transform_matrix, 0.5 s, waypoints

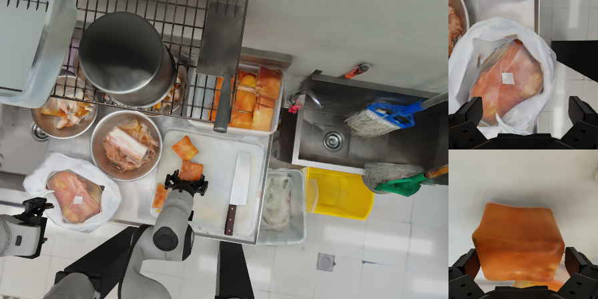R 509 -57 82, 50 -1 -86, 2 100 -1, 85. L 323 297 309, -4 -1 -100, -100 0 4, 85. Camera 562 -169 1118, 6 0 -100, 16 -99 1
right matrix: -0.864 0.016 0.504 0.509 0.011 1.000 -0.013 -0.057 -0.504 -0.006 -0.864 0.082; gripper: 0.085
left matrix: 0.004 -0.999 -0.040 0.323 -1.000 -0.004 -0.013 0.297 0.013 0.040 -0.999 0.309; gripper: 0.085

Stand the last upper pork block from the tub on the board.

right matrix: -0.868 0.014 0.497 0.521 0.013 1.000 -0.006 -0.074 -0.497 0.002 -0.868 0.129
